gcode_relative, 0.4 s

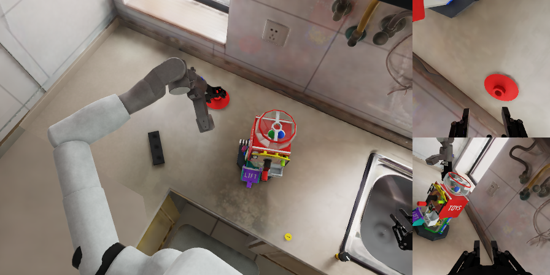R 411 -339 326, 56 83 -8, 71 -42 56, 16. L 589 251 164, 43 -23 -88, -49 75 -44, 50. Camera 99 26 1024, 36 19 -91, 47 -88 0

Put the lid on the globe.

T2 G91 G1 X48.5 Y18.4 Z-67.3 A22.5 B-0.9 C-3.3 S50.3
